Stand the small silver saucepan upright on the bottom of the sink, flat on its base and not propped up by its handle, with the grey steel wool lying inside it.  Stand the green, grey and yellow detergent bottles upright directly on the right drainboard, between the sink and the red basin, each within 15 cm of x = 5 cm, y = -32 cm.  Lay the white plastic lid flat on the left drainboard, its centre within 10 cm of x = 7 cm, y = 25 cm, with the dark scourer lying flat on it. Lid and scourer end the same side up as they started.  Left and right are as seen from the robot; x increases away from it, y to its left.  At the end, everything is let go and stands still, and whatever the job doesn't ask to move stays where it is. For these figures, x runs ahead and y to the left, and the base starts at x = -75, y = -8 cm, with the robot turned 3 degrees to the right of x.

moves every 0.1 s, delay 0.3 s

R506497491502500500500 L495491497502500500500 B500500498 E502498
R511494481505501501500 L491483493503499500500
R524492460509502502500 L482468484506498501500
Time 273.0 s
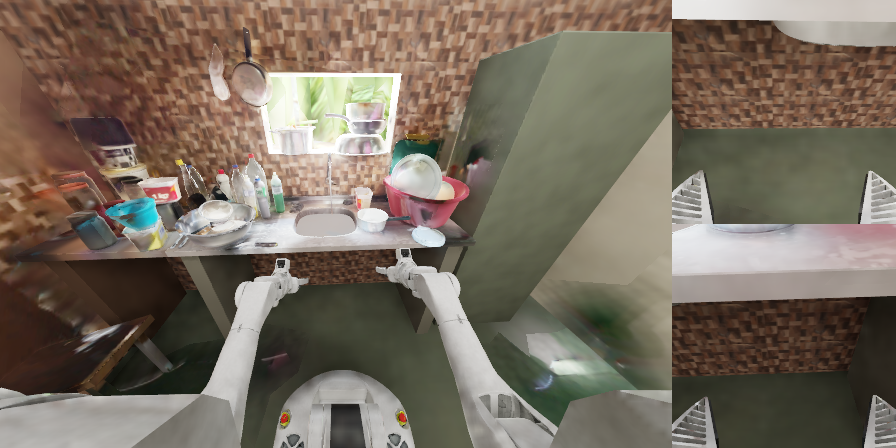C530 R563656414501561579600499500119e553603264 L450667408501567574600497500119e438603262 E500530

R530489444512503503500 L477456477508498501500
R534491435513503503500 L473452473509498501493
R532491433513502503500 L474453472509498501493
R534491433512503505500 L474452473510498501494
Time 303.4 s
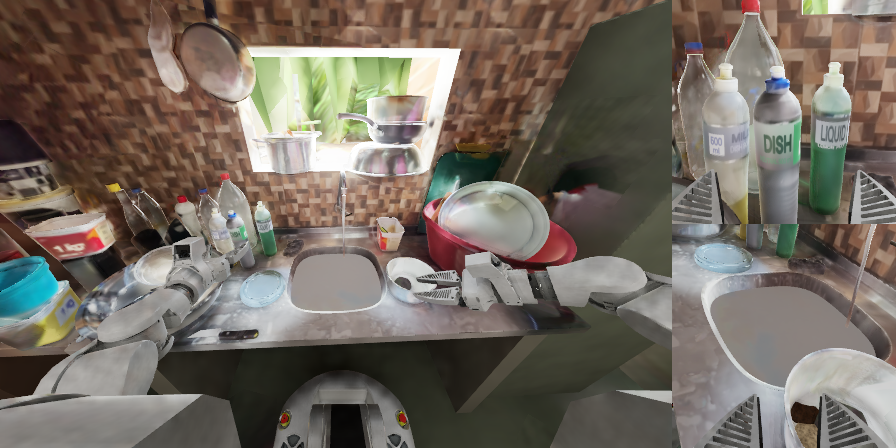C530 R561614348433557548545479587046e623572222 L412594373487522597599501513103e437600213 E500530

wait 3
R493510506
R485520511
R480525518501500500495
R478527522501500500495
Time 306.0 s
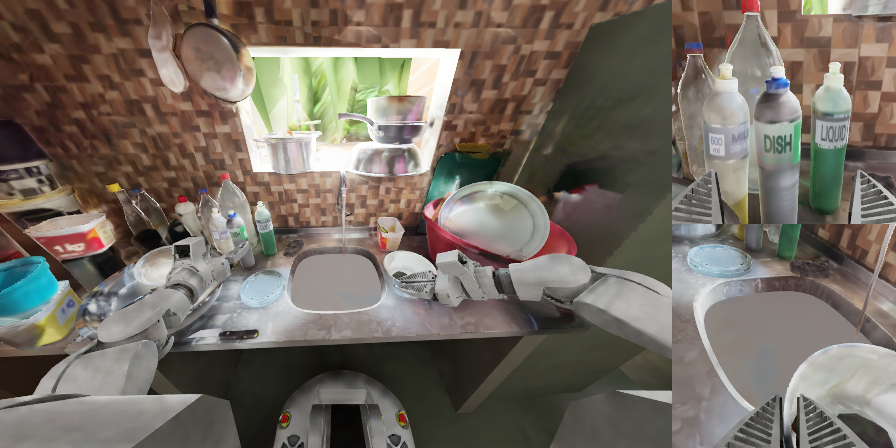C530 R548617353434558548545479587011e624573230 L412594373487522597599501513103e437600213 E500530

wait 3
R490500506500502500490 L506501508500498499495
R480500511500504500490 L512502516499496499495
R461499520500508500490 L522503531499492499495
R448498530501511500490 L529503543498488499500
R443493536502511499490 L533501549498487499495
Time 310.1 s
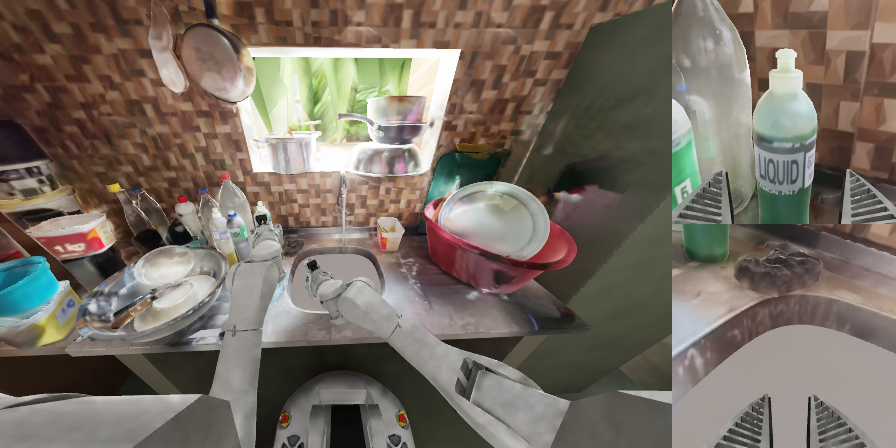C530 R476643390471556578585479547029e561603267 L428599412463527589592500538086e446605259 E500530

R570489479509508510500 L497499506500500500460
R570490479509508510500e548488435 L499501501500500500460
R569490479509508510500e541482436 L498501500500500500460
R566496474507507509500 L498501500500500500460
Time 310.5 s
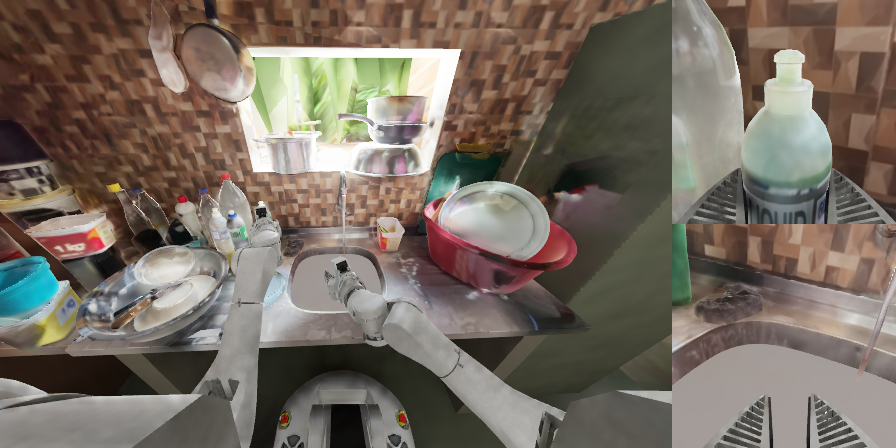C530 R498631383471541586592486537029e578605250 L424599423463527589592500539061e443602269 E500530

R567496474507507508500 L498501500500500500460
R566500473507506506500
R566505471505505504500
R566509470504505502500 L499491500
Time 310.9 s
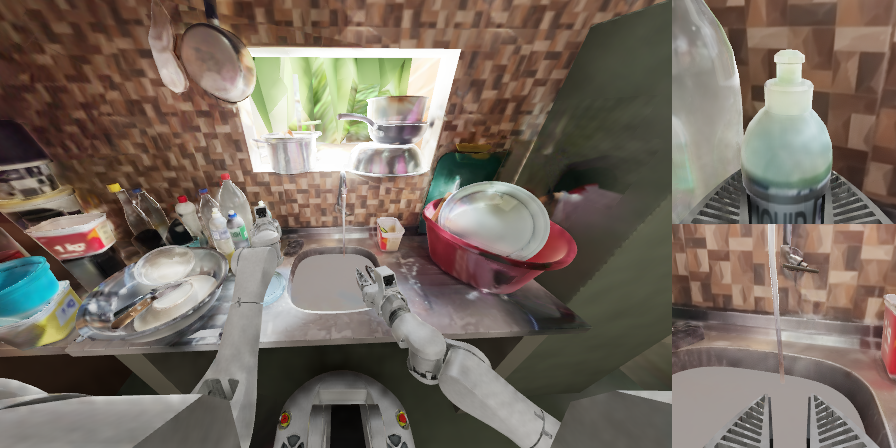C530 R527623377477524594597496524029e595598227 L423600423463527589592500538058e443602269 E500530

R565511469503504502500e511472463 L500481499
R566512469503504501500e506475466 L500472500
R567513467503505501500 L500471501
R567512469503505501500 L500481501
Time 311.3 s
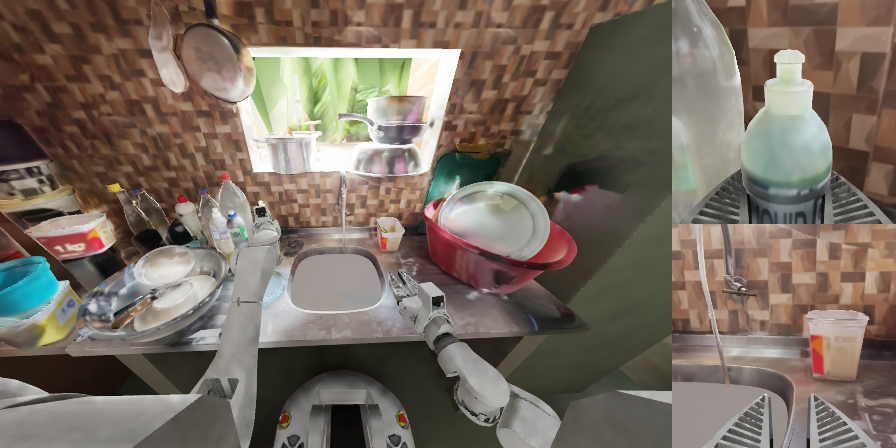C530 R554622368483513598599499517029e605586212 L423598423463527589592500538058e443602270 E500530

R567510471503505501500 L501491500
R567508472504505501500 L501498500
R568507472504506501500e492497488
R553505479503505501500e491500491
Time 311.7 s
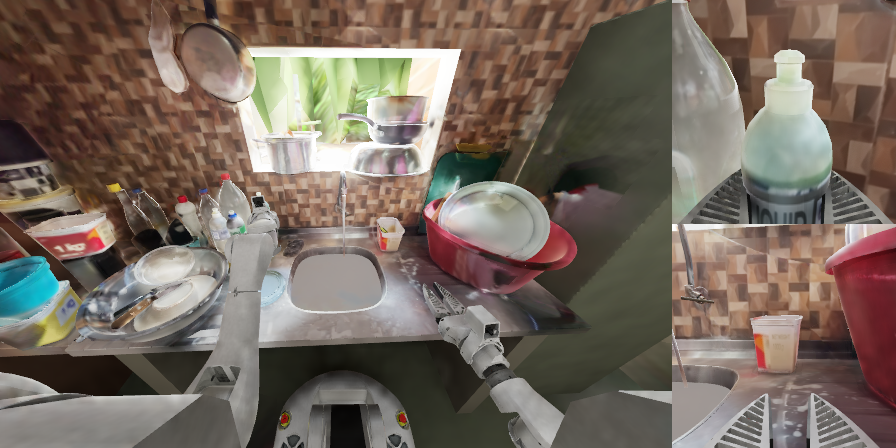C530 R580624357489506599599499511029e607578201 L423590423463527589592500538058e444601273 E500530

R538504485502504501500
R521501493
R510500498
R505500499
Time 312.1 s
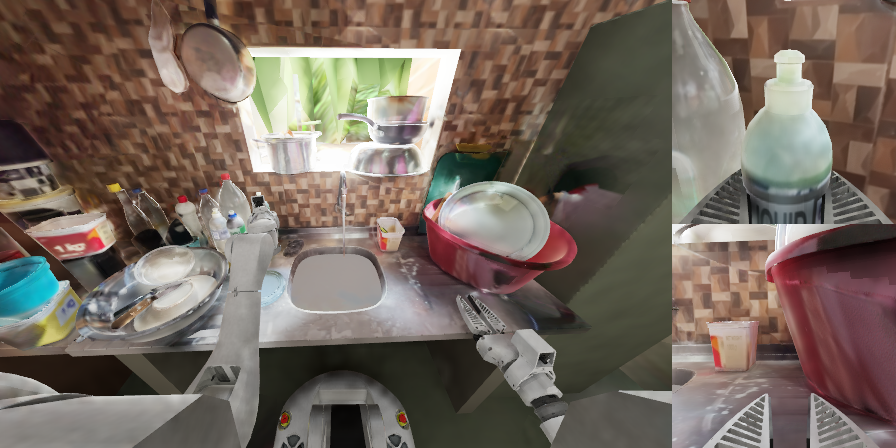C530 R602626348494501600600500506029e605576197 L423590423463527589592500538058e444601273 E500530

R505499500
R503499500
hold
hold
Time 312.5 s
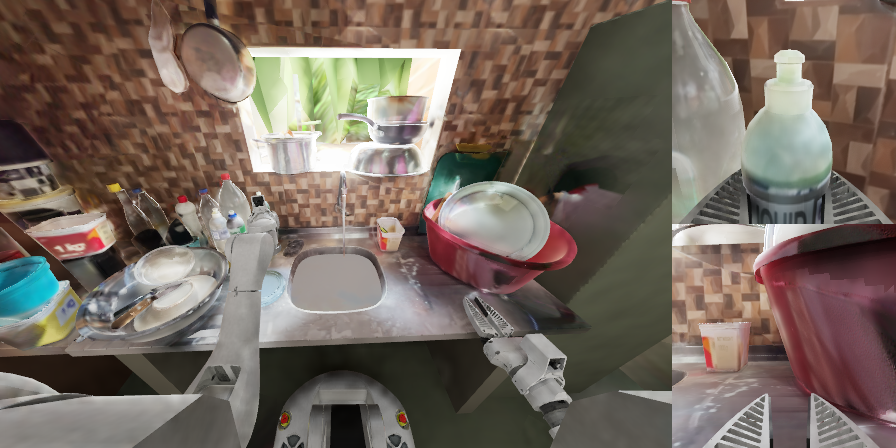C530 R606626347495500600600500505029e605576197 L423590423463527589592500538058e444601273 E500530

hold
L511499497500502500490
L522499495500504500490
L542503490499508500490
L557505487499511500490
L564505485499512499490
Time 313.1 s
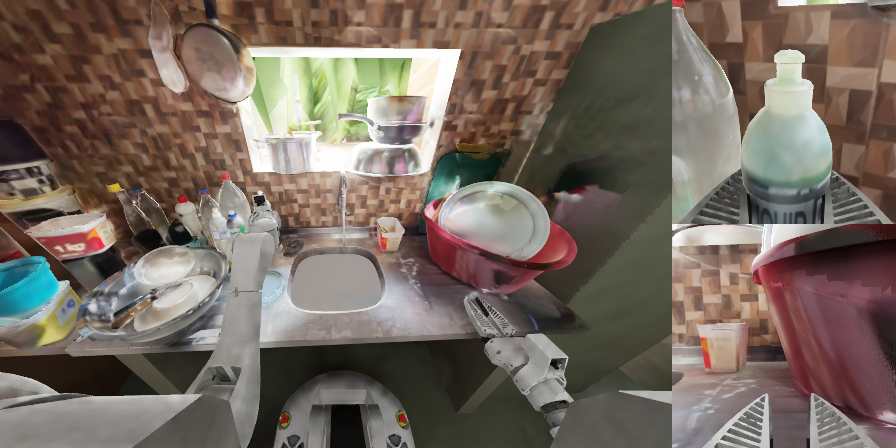C530 R606626347495500600600500505029e605576197 L426589423464526590593500537058e444601273 E500530

L563506484499511499490
L564505484499512500490
L564505484499512500490
L563505485500512500490
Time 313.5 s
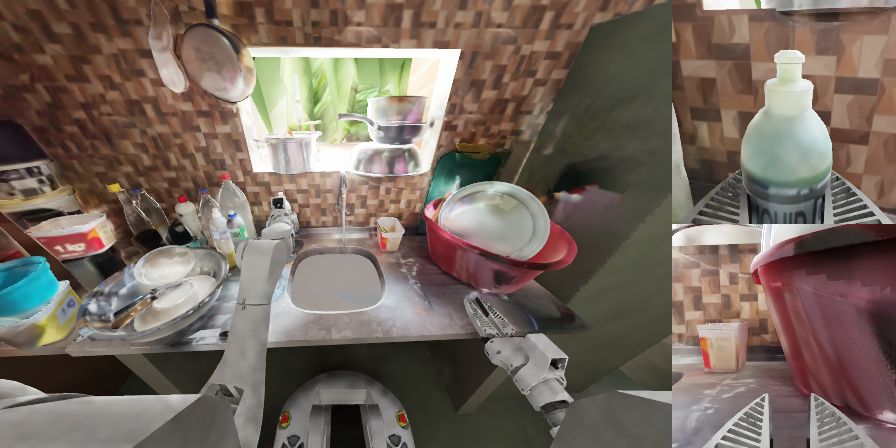C530 R606626347496500600600500504029e605576197 L450589418479527594597500522058e447602269 E500530

L563505485500512500490
L563503485500512500490
L563501485500512500490
L563502485500512500490
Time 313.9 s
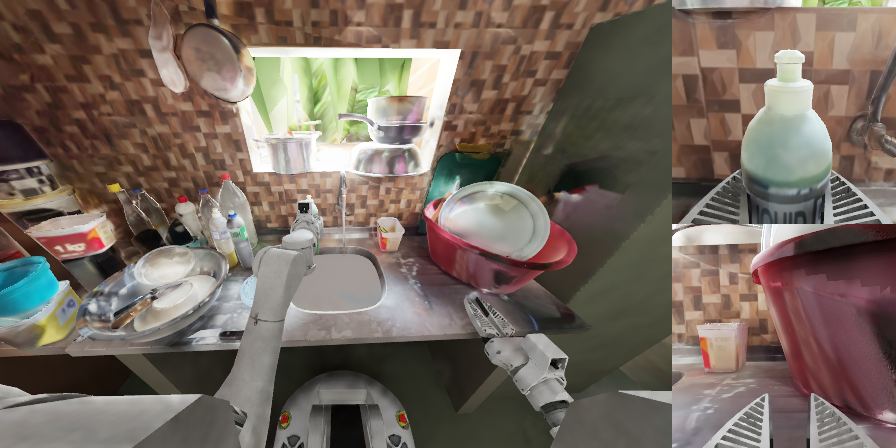C530 R606626347496500600600500504029e605576197 L478590412496527596600500505058e449603266 E500530

L563503486500512500490
L564502487500512500490
L564499488500512500490
L565498487500512499490
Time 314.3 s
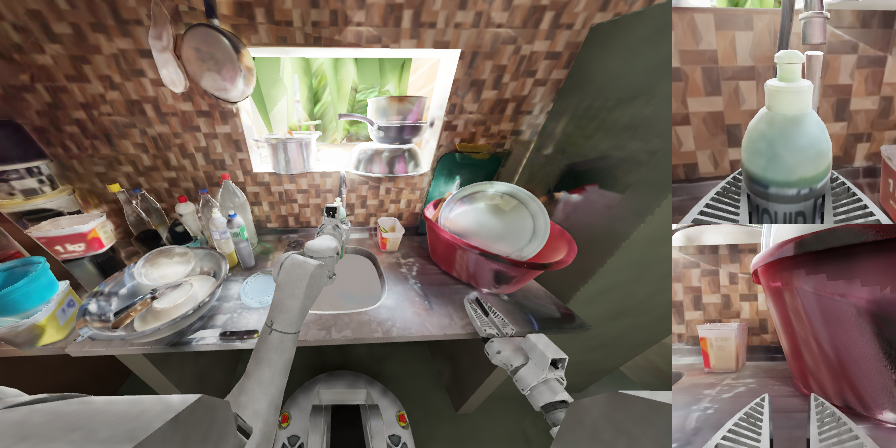C530 R606626347496500600600500504029e605576197 L505590406513527595599500487058e452603266 E500530

L564498487500512499490
L565498488501512499490
L565498488501512500490
L563505492500511500490
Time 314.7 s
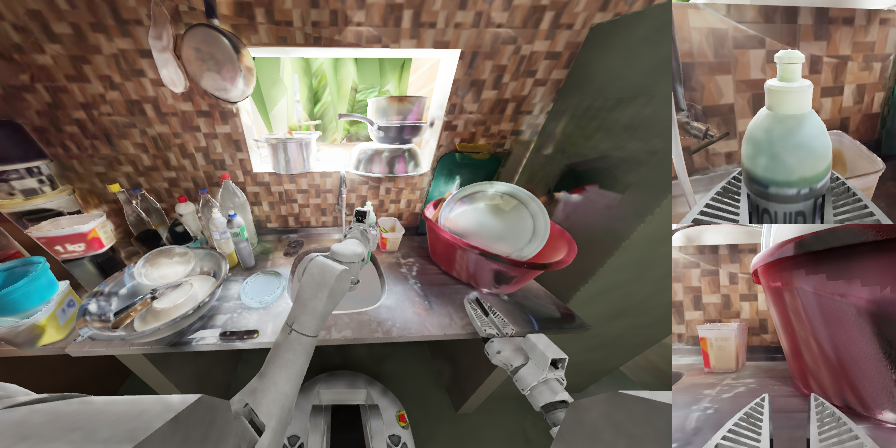C530 R606626347496500600600500504029e605576197 L532591400529528591595500469058e456602269 E500530

L560510496500510499490
L537517501501505499490e501494512
L515520505e494498506
L499514507501499500522
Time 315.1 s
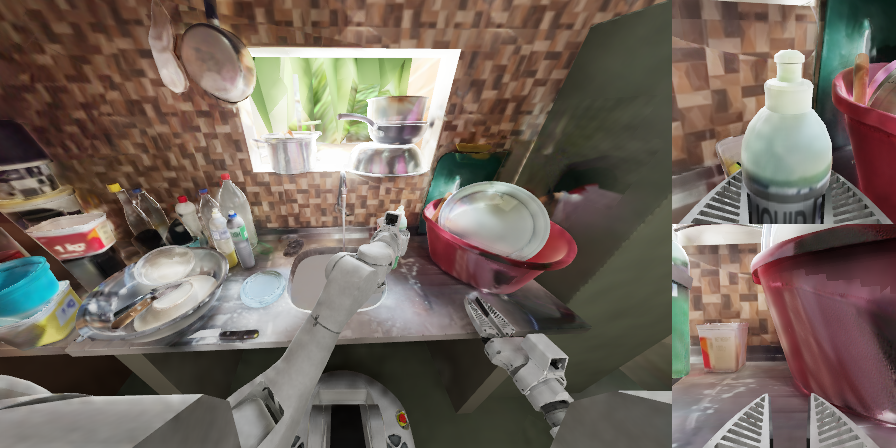C530 R606626347496500600600500504029e605576197 L559593395544528585589500454058e460600275 E500530

L499504502500500500522
L500499500500500500520
L500502500500500500505
L499503500
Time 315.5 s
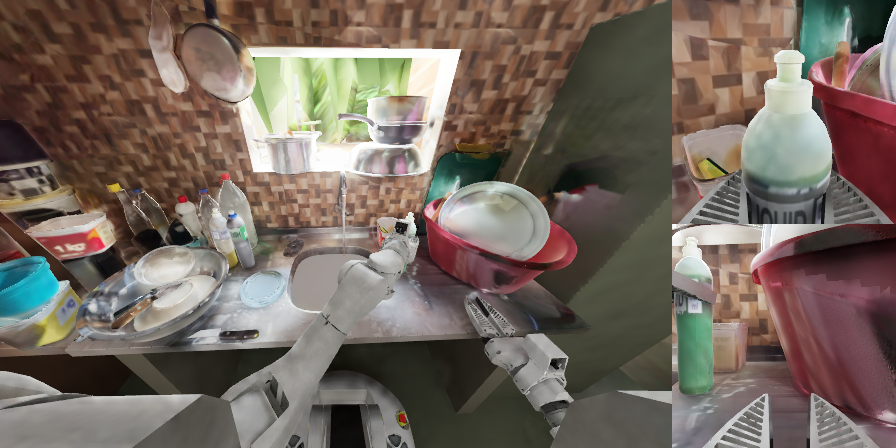C530 R606626347496500600600500504029e605576197 L565599396547527584587500451067e460598277 E500530

L499503500
L500503500
L500503500
hold
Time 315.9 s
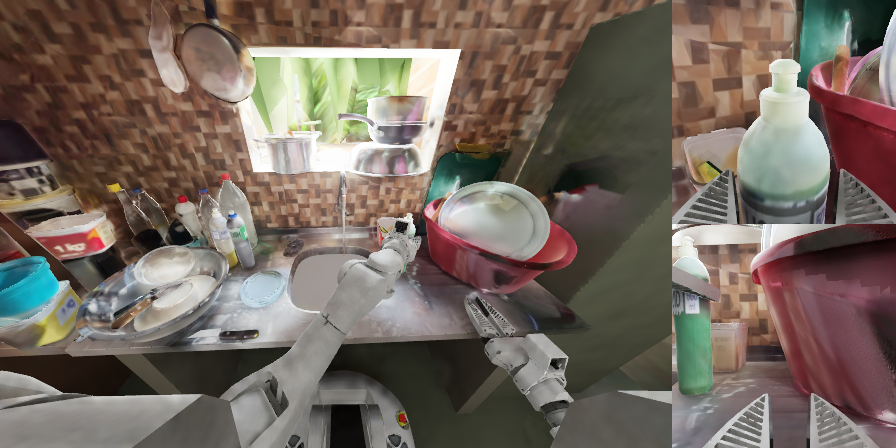C530 R606626347496500600600500504029e605576197 L565598396547527584587500451079e460598277 E500530

hold
hold
hold
hold
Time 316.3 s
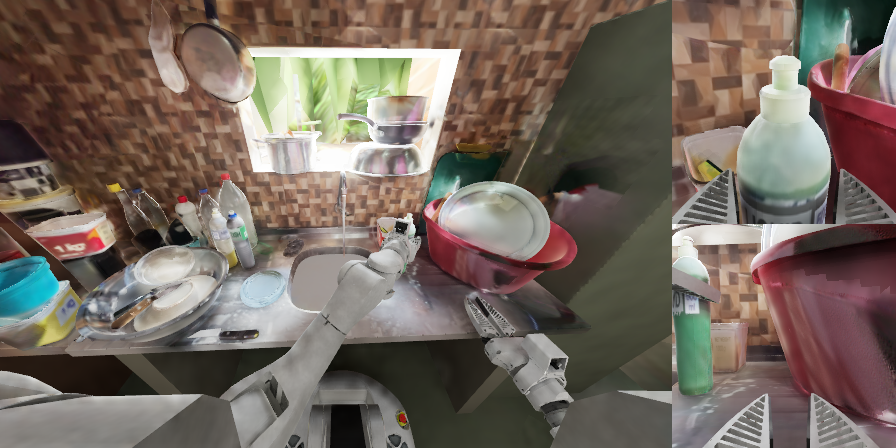C530 R606626347496500600600500504029e605576197 L566599396547527584587500451079e460599277 E500530

hold
L494499490
L488497480
L473498466499498501500
L459499457499496501500
L445502470499490501500
L434504487499485501500
L430504497499483500500
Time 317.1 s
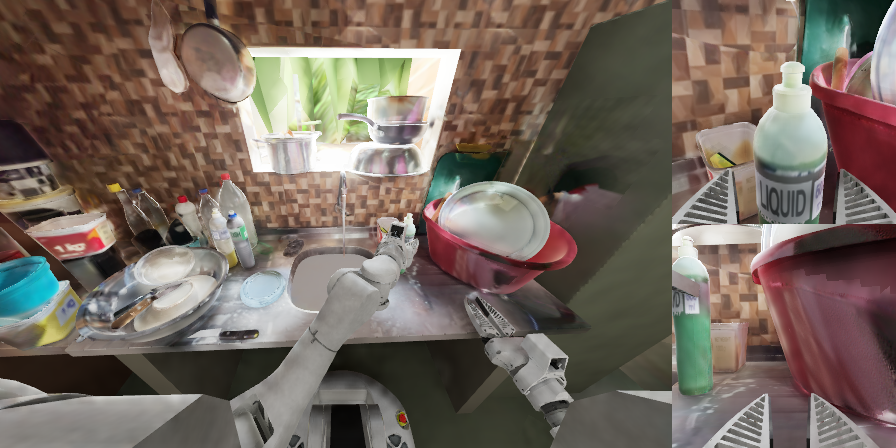C530 R606626347496500600600500504029e605576197 L558596387546526585588500453079e456602269 E500530

L430504499499482500500
L431502501499482500505
L431500501500482500505
L431500501500482500500
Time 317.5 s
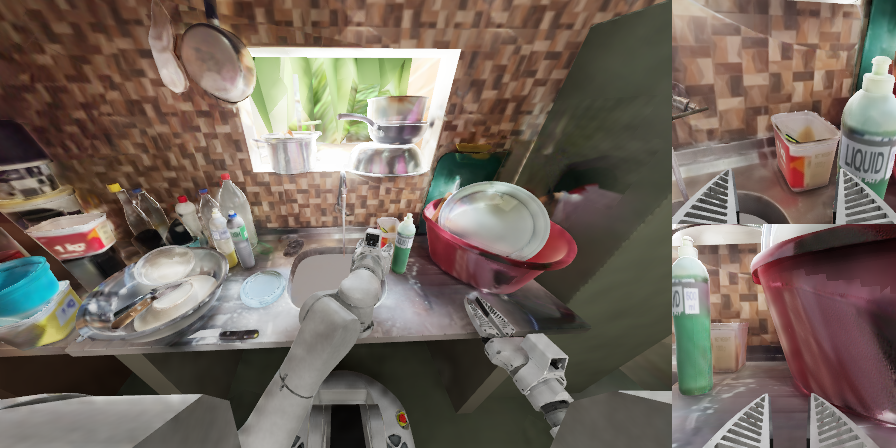C530 R606626347496500600600500504029e605576197 L531597382527527593596500472079e451606255 E500530

L431500501500482500500
L431499502500482500500
L431499502500482499500
L431498501500482499505
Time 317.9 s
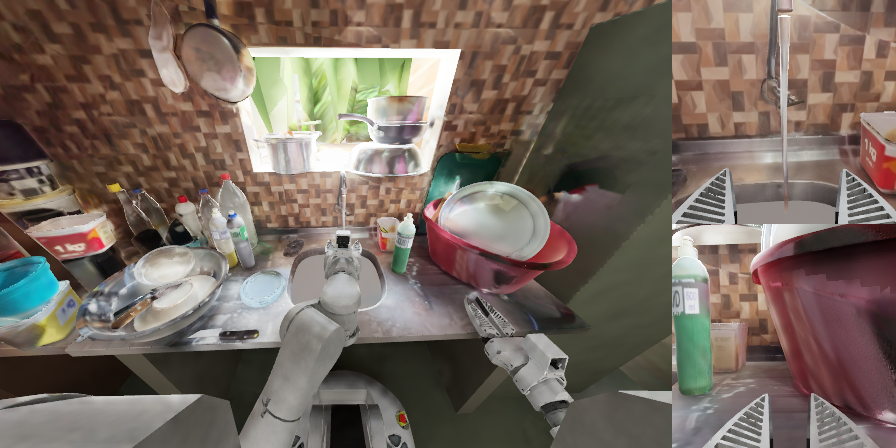C530 R606626347496500600600500504029e605576197 L503597383502527596600500498082e450607245 E500530

L432498501500482500505e515499491
L432498502500482500500e518499495
L434501502500482499500
Re500500500 L461500500500489499500e503500505
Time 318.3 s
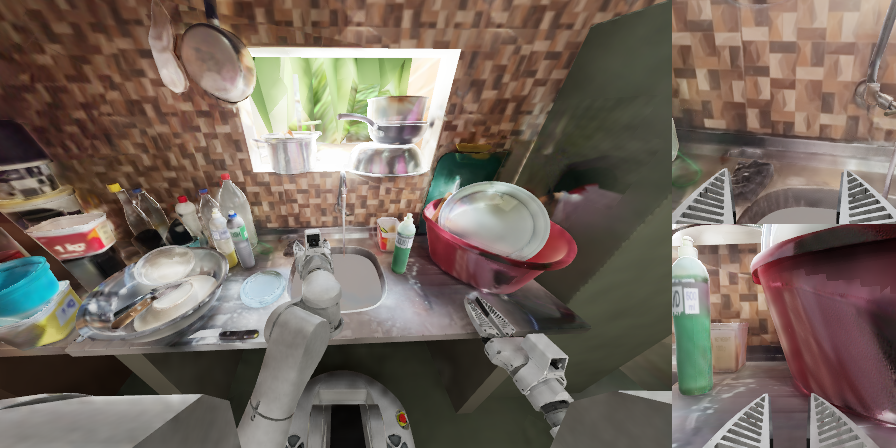C530 R606626347496500600600500504029e605576197 L473597384477527593597501524085e452607241 E500530

L462497502500489499500
L443496503500485500500
L434496503501483500500
L434496503501483500500
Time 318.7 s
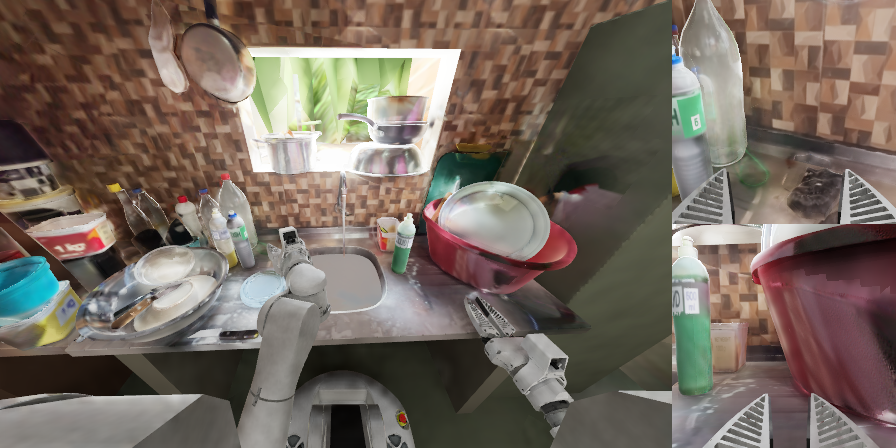C530 R606626347496500600600500504029e605576197 L451598384458528586590500544086e457606241 E500530

L451496503501487500505
L468495503501491500505e511498515
L484496502501495500500e509498509
L497497502
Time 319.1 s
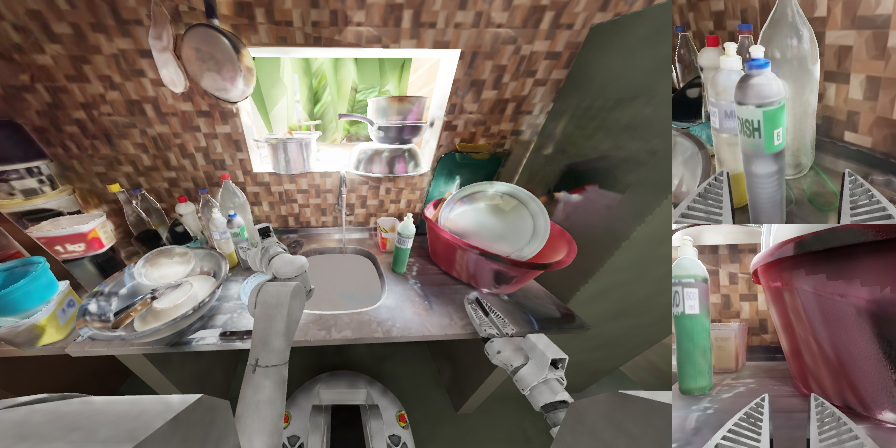C530 R606626347496500600600500504029e605576197 L425598384439528574577501563087e458606246 E500530

L500497501
L500498501
L500498501
L499497500
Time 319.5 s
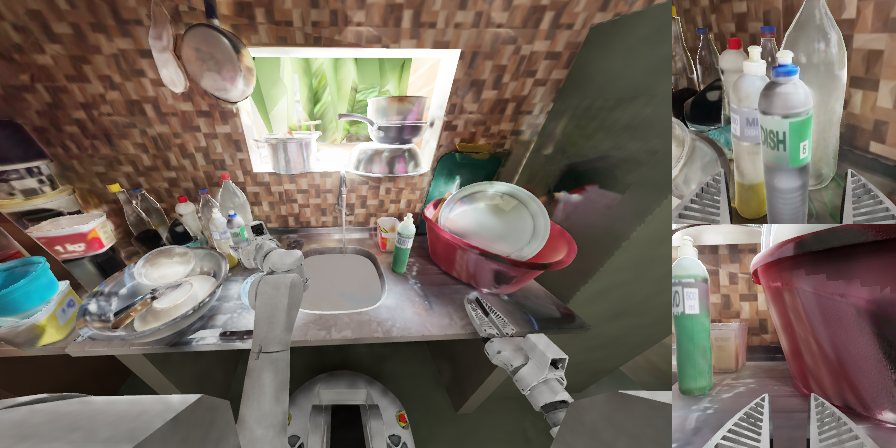C530 R606626347496500600600500504029e605576197 L419597385435527571574501568090e460606249 E500530

L499498500
hold
hold
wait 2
L493502507
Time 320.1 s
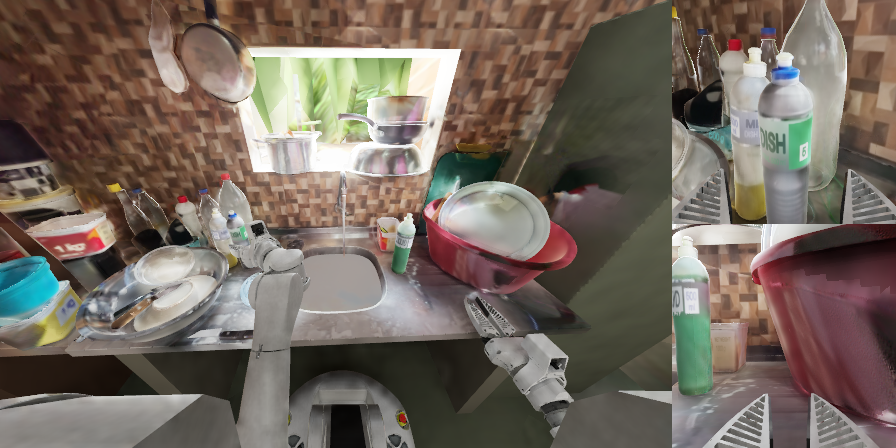C530 R606626347496500600600500504029e605576197 L419597385435527571573500568090e460606250 E500530

L487504514
L478506529500501500488
L469507539500501500488
L474502535501500500493
L482497528
L492497516501501500460
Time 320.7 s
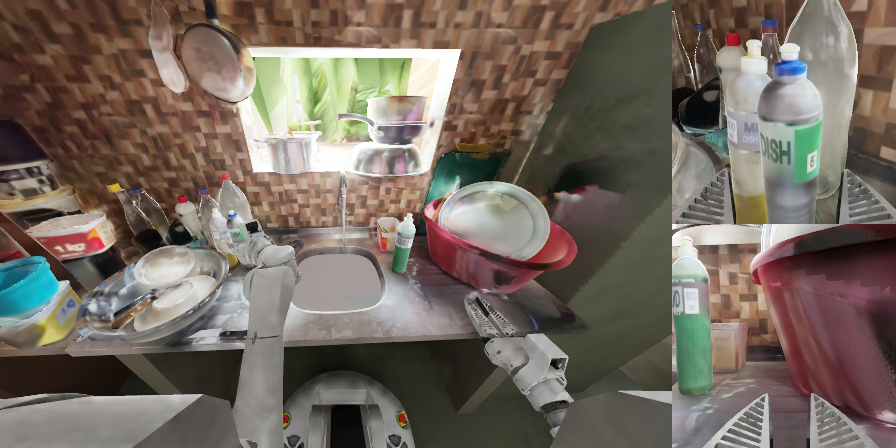C530 R606626347496500600600500504029e605576197 L411600392434528570573501568081e458605255 E500530

L498497506500501500460
L501500502500501500460
L501500501500501500460
L501501500500500500460
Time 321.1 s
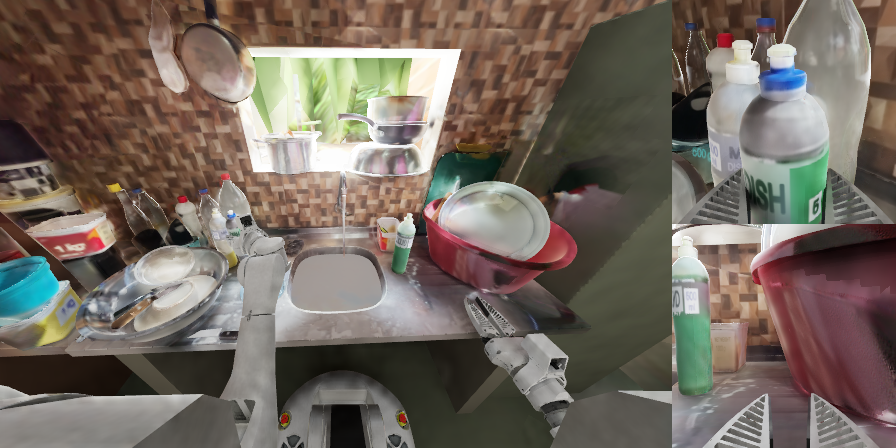C530 R606626347496500600600500504029e605576197 L404600401434527570573500568059e454604263 E500530

L501491500
L501481500
L501474501e497496513
L501473501e497496514
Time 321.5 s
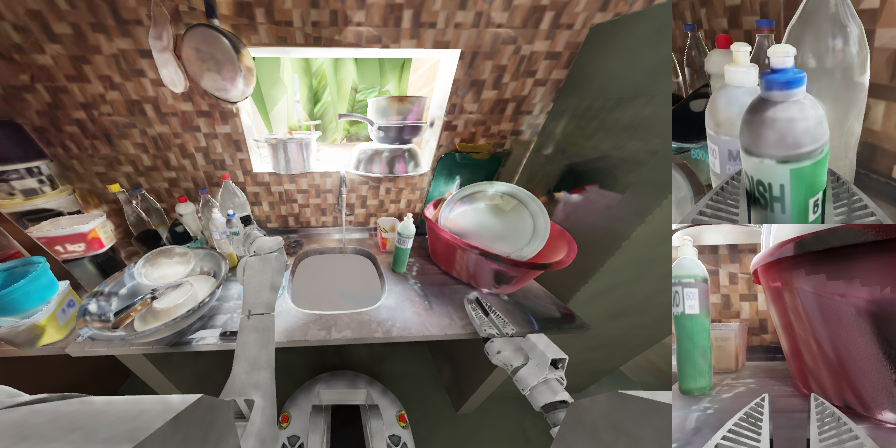C530 R606626347496500600600500504029e605576197 L404599401434527570573501568059e454604263 E500530

L501483501
L501493501
hold
hold
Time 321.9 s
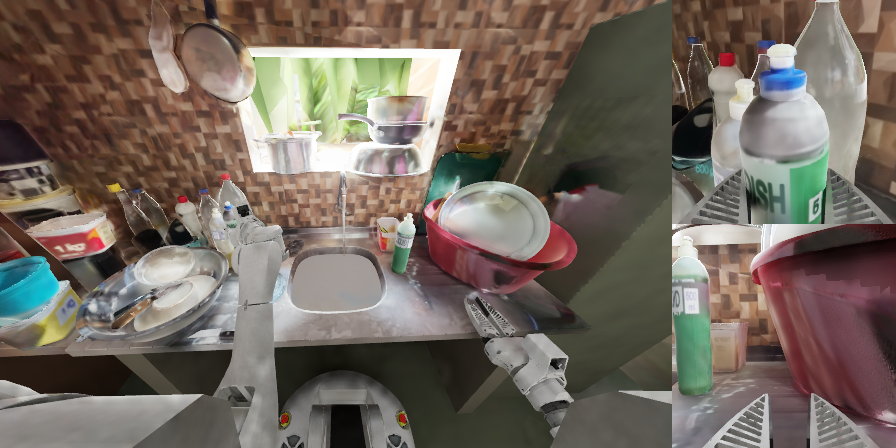C530 R606626347496500600600500504029e605576197 L404591401434527570573500568059e453603267 E500530

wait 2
L513499498500503500490
L524500496500506500490
L544504491499511500490
L560505487499515500490
L566506484499516500490
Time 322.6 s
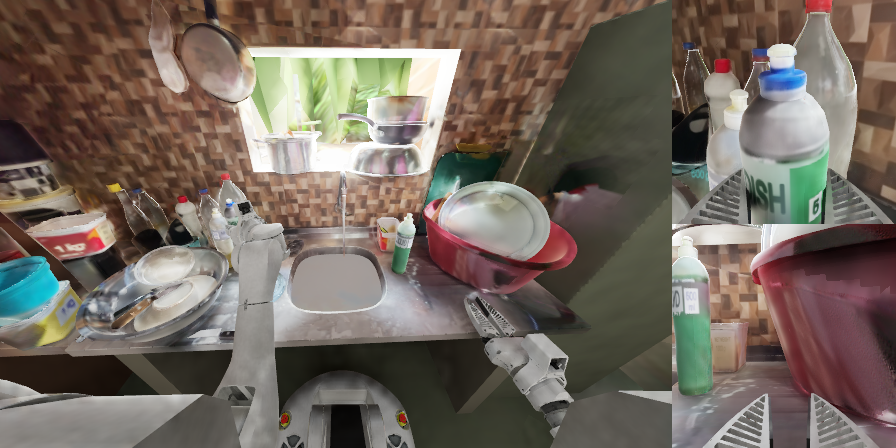C530 R606626347496500600600500504029e605576197 L407589401436527572575500566059e453603266 E500530

L565507483499516500490
L566506484499516500490
L565506483499516500490
L566506484499517500490
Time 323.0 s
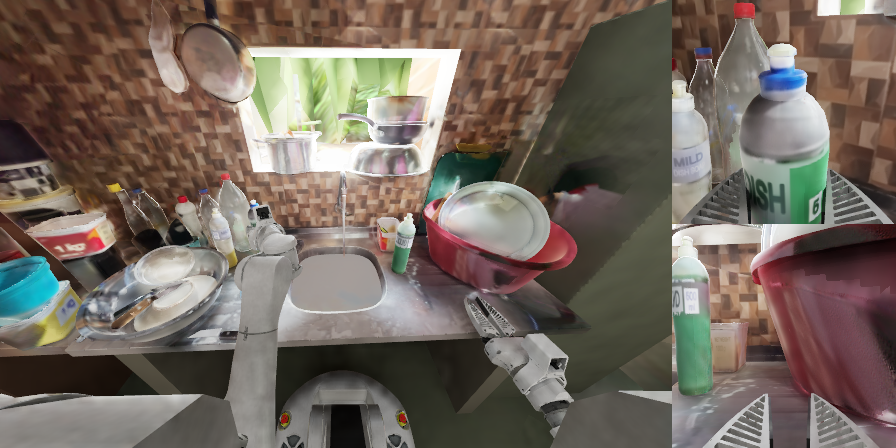C530 R606626347496500600600500504029e605576197 L433588397453527584587500549059e454605257 E500530

L566505484499517500490
L566505484499516501490
L566504484499516501490
L567504485499517500490
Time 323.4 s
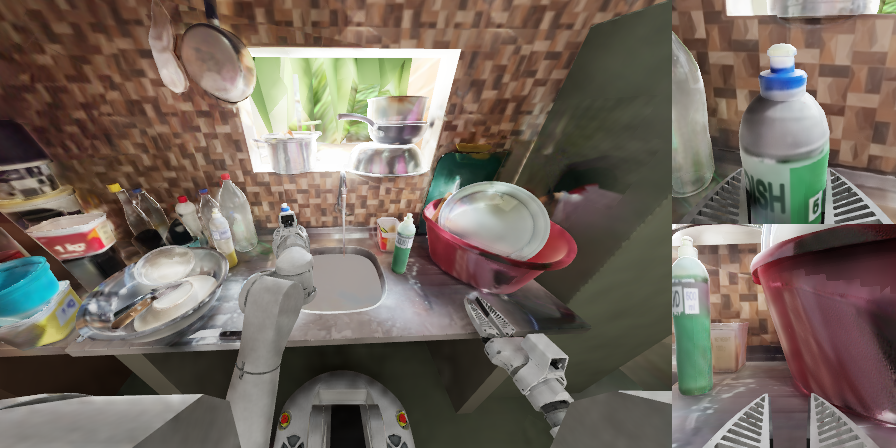C530 R606626347496500600600500504029e605576197 L461589391475527593596499526059e452606249 E500530

L567503485500516500490
L567503485500516500490
L567503486500517500490
L566501487500516500490
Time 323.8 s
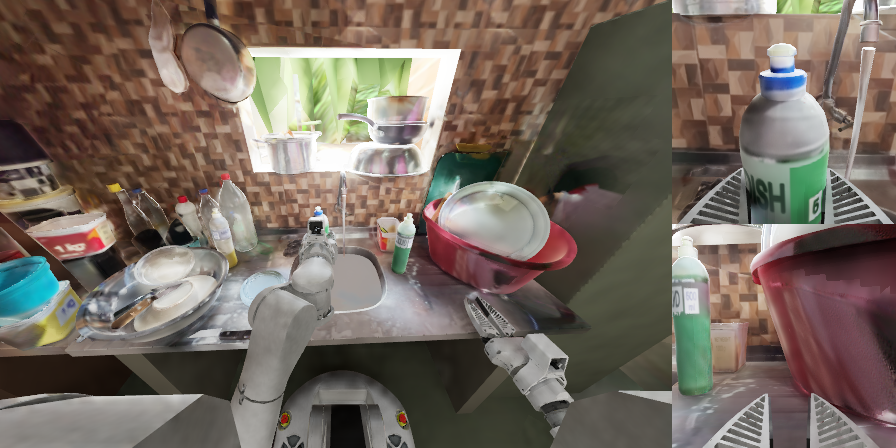C530 R606626347496500600600500504029e605576197 L490589385498527596600500502059e450607247 E500530

L567501487500516501490
L568501488500517501490
L567500488500517500490
L567500487500516500490
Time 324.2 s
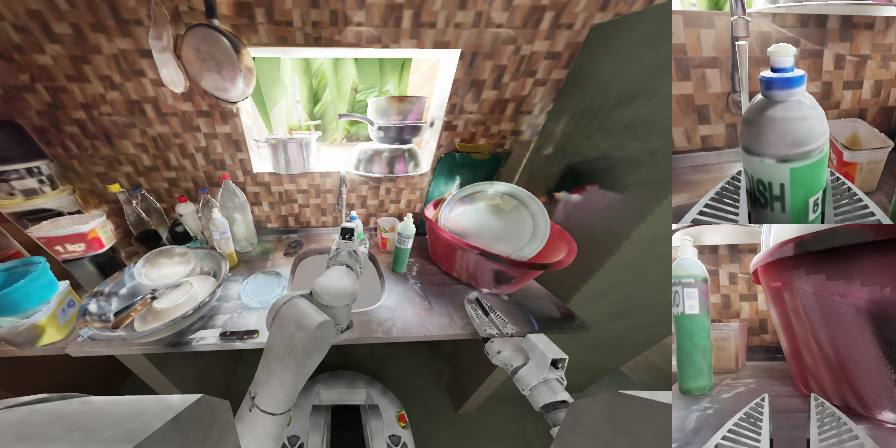C530 R606626347496500600600500504029e605576197 L518590379521527594598500479059e449606250 E500530

L567500487501516500490
L566504491501515500490
L564508495501514500490
L541516500501508500490
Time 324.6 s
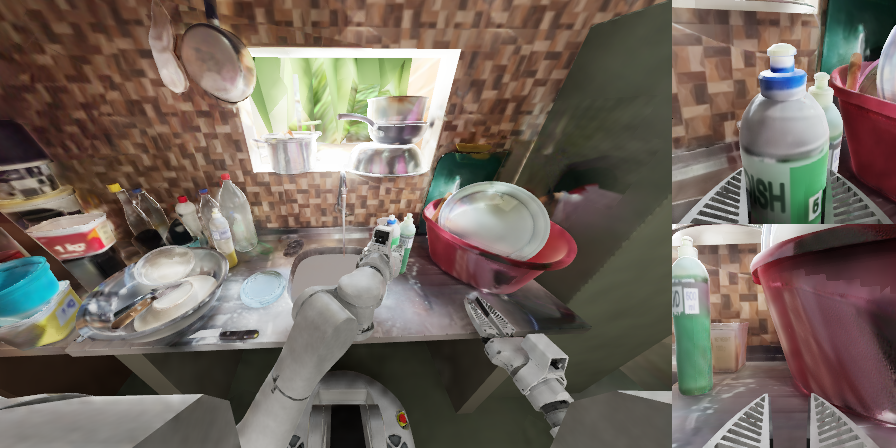C530 R606626347496500600600500504029e605576197 L547591373543528586589500455059e451605259 E500530

L517521506
L504514505500500500521
L500504502500500500521
L500499501500500499520
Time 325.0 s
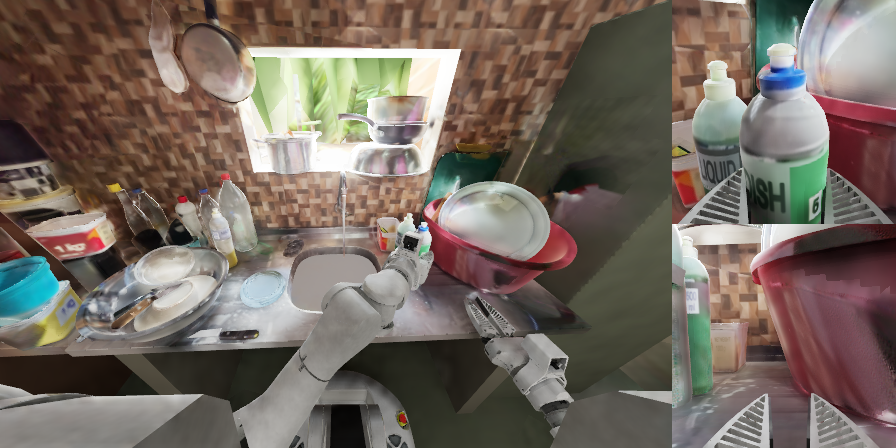C530 R606626347496500600600500504029e605576197 L568597371556528578581500442059e453603266 E500530

L500499501500499499505
hold
hold
hold
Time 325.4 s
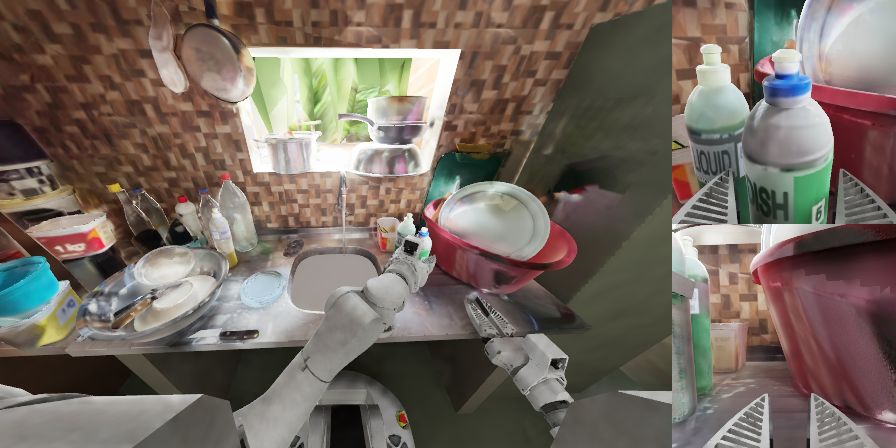C530 R606626347496500600600500504029e605576197 L568599371556528578581500442078e453603266 E500530

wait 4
L493499491
L486498481
L466499469500498501500
L450499462500496501500
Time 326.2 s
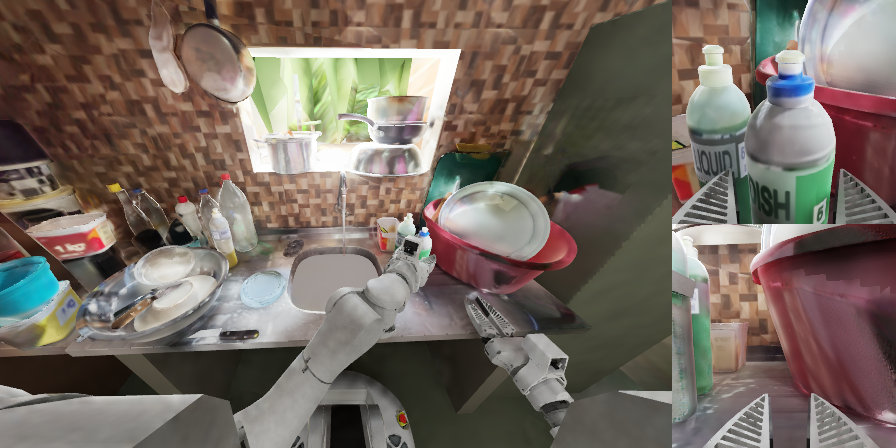C530 R606626347496500600600500504029e605576197 L568599371555527579582499443079e452604264 E500530

L438503479499490501500
L429506501499485501500
L428505509499484501500
L429502511499483500500
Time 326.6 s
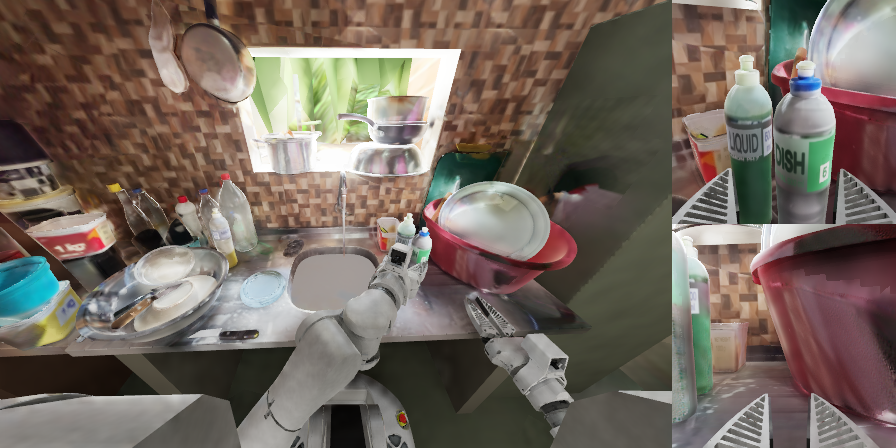C530 R606626347496500600600500504029e605576197 L553596361551526582585500447079e444606253 E500530

L430501512499483500500
L430501512499483500500
L430500513500483500506
L430500513500483500506
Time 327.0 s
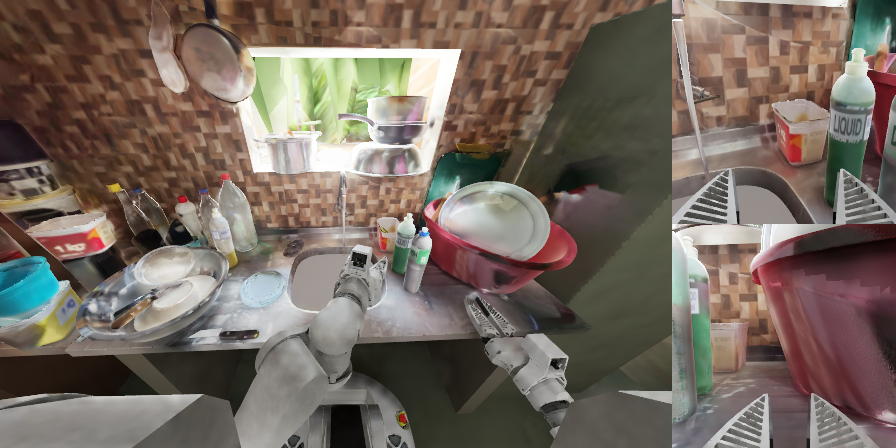C530 R606626347496500600600500504029e605576197 L523597365530527591595500469079e438606240 E500530

L430500513500482500500e508499482
L430499513500482499500e512500486
L431500513500483499500
L431500513500483499500
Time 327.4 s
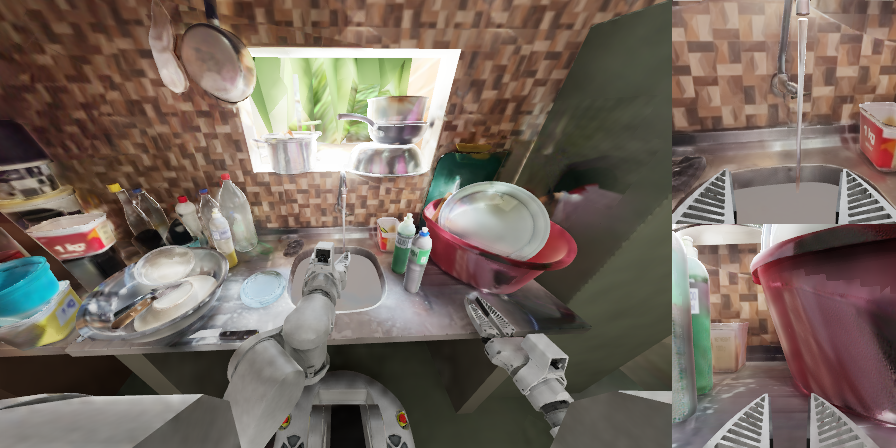C530 R606626347496500600600500504029e605576197 L494597371506527596600501494083e437605232 E500530

L431500514500483500500
L431499514500483500500
L431498515500483499505
L431498515500482499505
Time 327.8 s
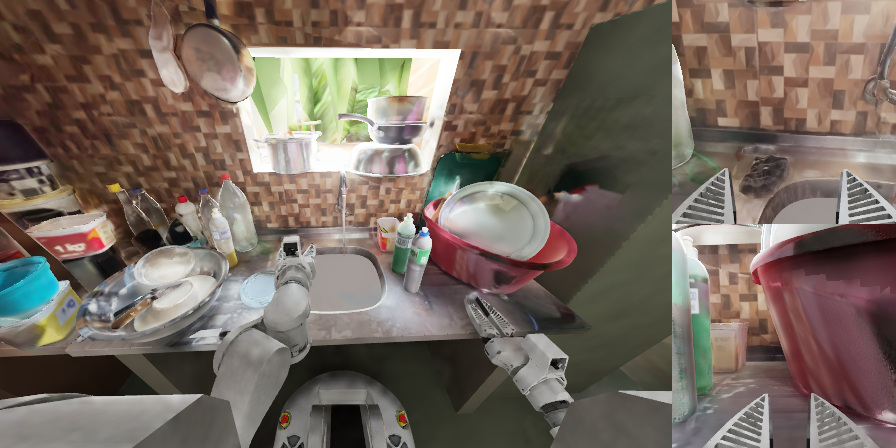C530 R606626347496500600600500504029e605576197 L464597376481527594598501519083e441605230 E500530

L433498516500483499500
L432498516500483500500
L433497516500483500500
L434497516501483500500
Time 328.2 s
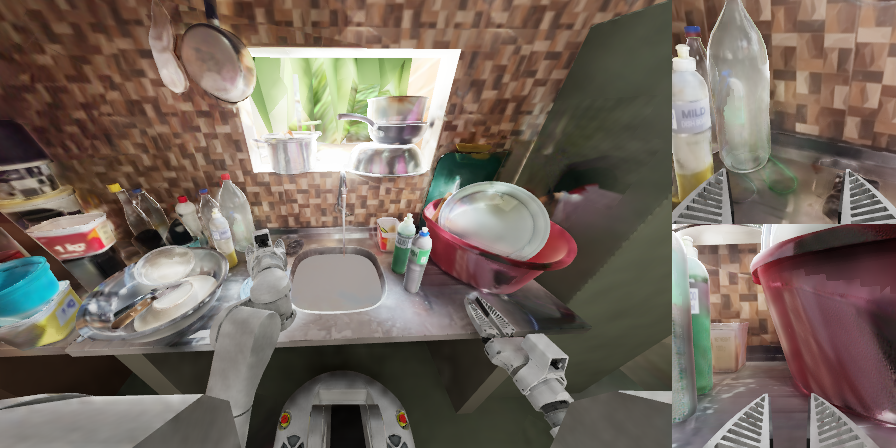C530 R606626347496500600600500504029e605576197 L434597381458527586590500544087e446606236 E500530

L450496513501488500500
L467495511501492500500
L484495506501496500500e505499514
L495495503
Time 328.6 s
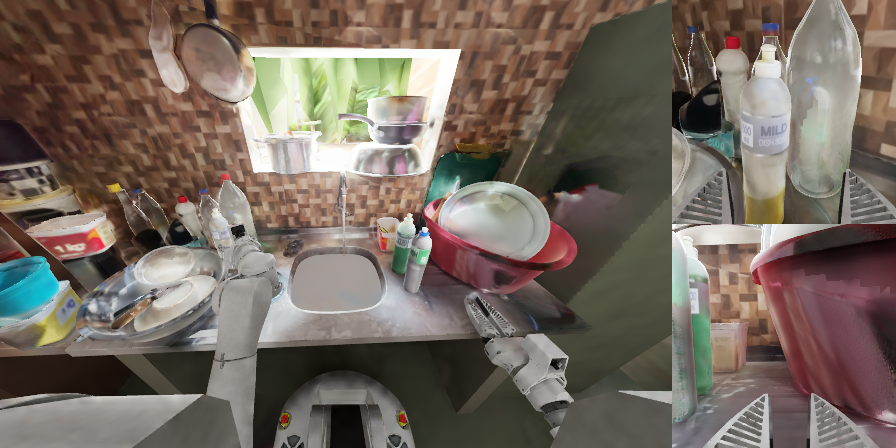C530 R606626347496500600600500504029e605576197 L407598386439528574577501564087e449607247 E500530

L500498502
L499498501
L499498501
L499498501
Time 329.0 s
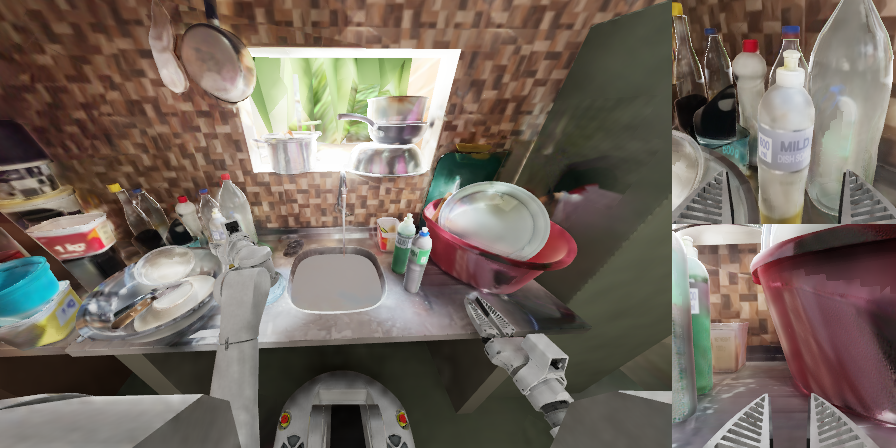C530 R606626347496500600600500504029e605576197 L401597388435527571574501568087e450606252 E500530

hold
hold
hold
hold
L493502507
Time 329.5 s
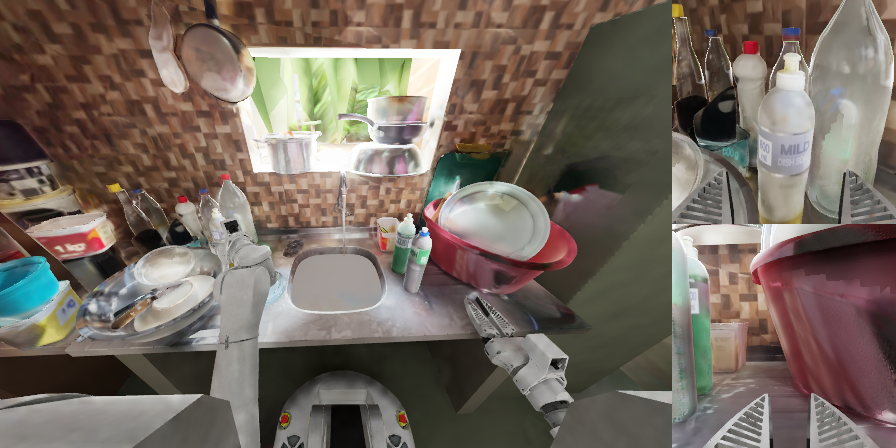C530 R606626347496500600600500504029e605576197 L401597388435527571574500568087e450606253 E500530

L486504514
L476506528
L468507539
L472502536
L479497528
L490497515500500499460
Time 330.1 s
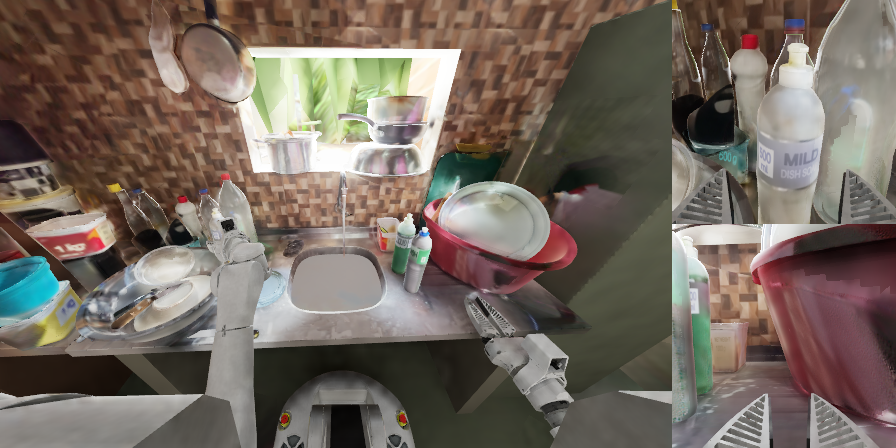C530 R606626347496500600600500504029e605576197 L392600396435527570573501568087e447605257 E500530

L498497505500500499460
L501500501500500500460
L500501500500500500460
L500501500500500500460
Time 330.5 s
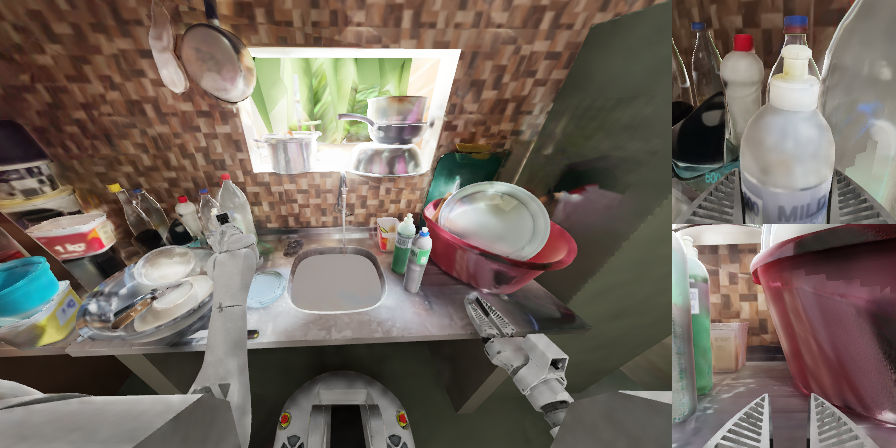C530 R606626347496500600600500504029e605576197 L385600405435527571573500568067e443603266 E500530

L501501500500500500460
L501491500
L501480500
L501473501
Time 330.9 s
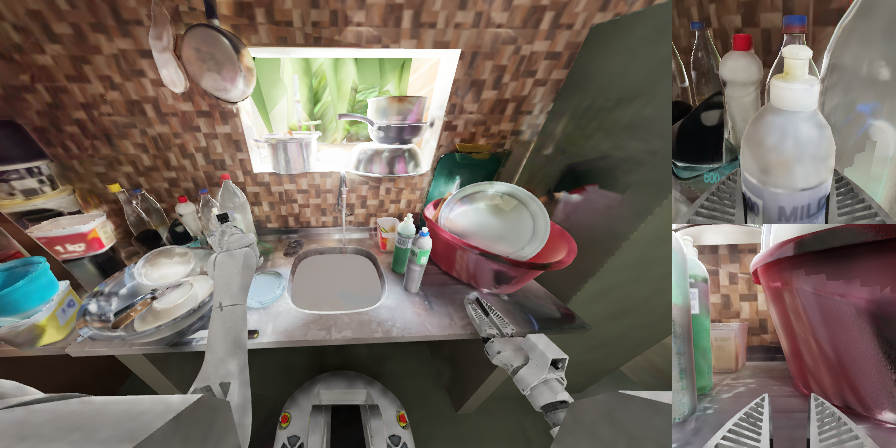C530 R606626347496500600600500504029e605576197 L385600405435527571573500568065e443603266 E500530

L501473501
L501483501
L500493501
hold
